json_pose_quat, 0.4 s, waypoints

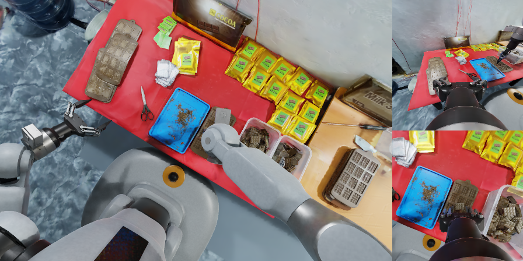R 427 -61 20, 10 4 -99, 38 -92 0, 48. L 296 330 122, 78 -22 -59, -27 -96 0, 102. Camera 355 -19 895, 6 3 -100, 50 -87 0
{"right": {"position": [0.427, -0.061, 0.020], "rotation": [0.009, -0.979, -0.195, -0.052], "gripper": 0.048}, "left": {"position": [0.296, 0.330, 0.122], "rotation": [0.063, 0.883, -0.123, 0.449], "gripper": 0.102}}

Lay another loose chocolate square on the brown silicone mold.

{"right": {"position": [0.430, -0.068, 0.080], "rotation": [0.011, -0.978, -0.202, -0.050], "gripper": 0.049}}
